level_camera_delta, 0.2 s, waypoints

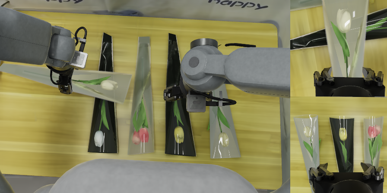R 119 948 219, 1 100 1, -100 1 2, 89. L -233 1032 307, -1 100 0, -20 0 -98, 78. Camera 1122, 0 97 24, 100 0 0

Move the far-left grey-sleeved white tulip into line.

R500500500500500500501 L497501487499529498498
